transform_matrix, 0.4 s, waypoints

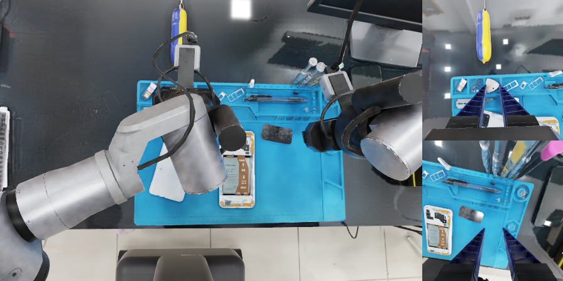R 383 -278 54, 15 3 -99, 22 -97 0, 41. L 469 -9 21, 50 -1 -87, -1 -100 0, 32. Camera 301 11 693, 10 -11 -99, 1 -99 11
right matrix: 0.963 0.224 0.148 0.383 0.221 -0.975 0.033 -0.278 0.152 0.001 -0.988 0.054; gripper: 0.041
left matrix: 0.867 -0.009 0.499 0.469 -0.007 -1.000 -0.006 -0.009 0.499 0.001 -0.867 0.021; gripper: 0.032

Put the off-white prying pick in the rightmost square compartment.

right matrix: 0.963 0.223 0.148 0.383 0.221 -0.975 0.033 -0.278 0.152 0.001 -0.988 0.054; gripper: 0.042
left matrix: 0.868 0.000 0.496 0.469 0.001 -1.000 -0.001 -0.009 0.496 0.001 -0.868 0.021; gripper: 0.036
